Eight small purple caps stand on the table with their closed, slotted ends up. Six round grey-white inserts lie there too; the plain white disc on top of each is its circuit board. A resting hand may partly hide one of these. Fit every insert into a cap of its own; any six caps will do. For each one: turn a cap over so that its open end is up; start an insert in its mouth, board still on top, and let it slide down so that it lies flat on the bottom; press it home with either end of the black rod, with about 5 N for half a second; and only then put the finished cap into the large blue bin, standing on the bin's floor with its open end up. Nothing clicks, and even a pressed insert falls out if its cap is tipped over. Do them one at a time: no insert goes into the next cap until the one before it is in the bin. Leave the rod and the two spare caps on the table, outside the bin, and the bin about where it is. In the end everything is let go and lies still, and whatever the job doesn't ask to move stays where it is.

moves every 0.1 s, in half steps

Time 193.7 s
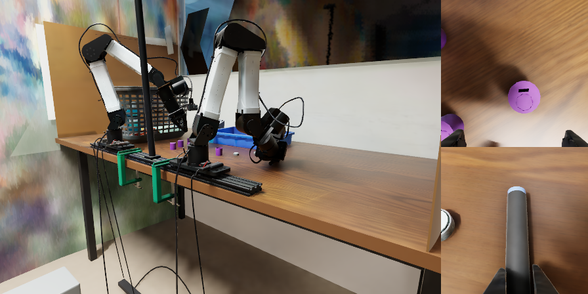C511 R554560486544554572586498449013 L458541538543590510523500403052

hold
hold
R504500500500502500526
R504498500500502500526
R504498500500502500518
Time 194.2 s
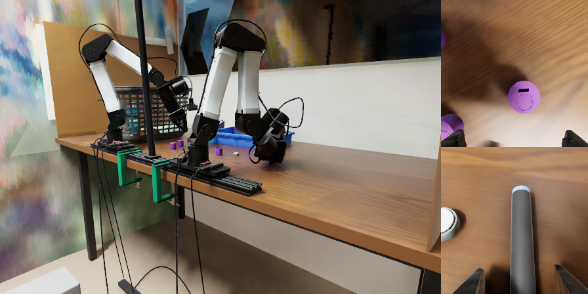C511 R553560486543554572587499450038 L458541538543590510523500403052

R508498499
R518468502501502494500
R527438505503502490500
R528404511502502488500
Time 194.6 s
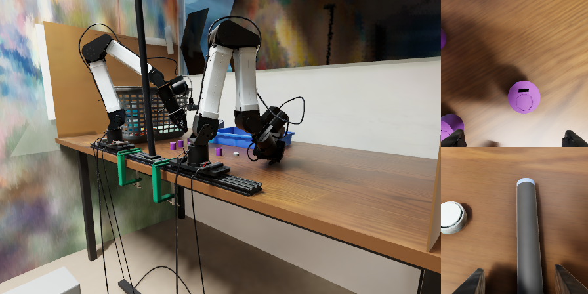C511 R551559485540558571586503449038 L458541538543590510523500403052

R533378520506502481500
R520374530507502477500
R493392539506502481500
R465424543502504488505
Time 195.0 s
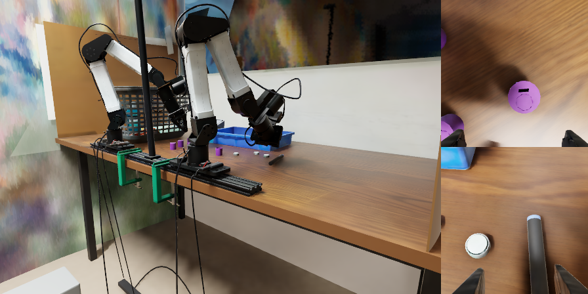C511 R549546488542557570585500448039 L458541538543590510523500403052

R452444538501508492505
R441468530498514500506
R441478528498518502500
R445480527498522502506
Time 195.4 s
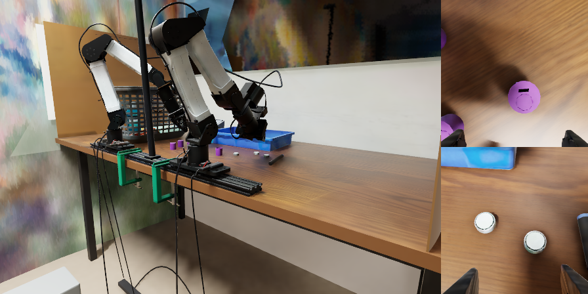C511 R535543493541561567585501447046 L458541538543590510523500403052

R447484525499526504505
R448484523499530504508
R448484523499532504506
R452482522500534502508
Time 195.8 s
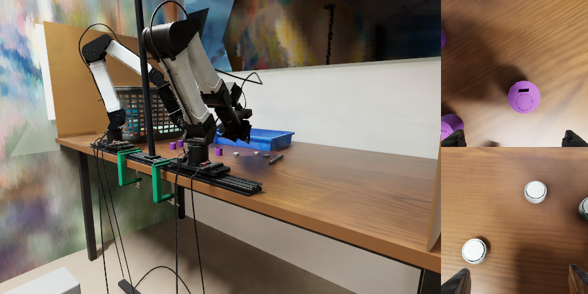C511 R522546497540569561582502443054 L458541538543590510523500403052

R457474528502536502505
R460462535506538501506
R460450547512540500500
R462450551514540500500
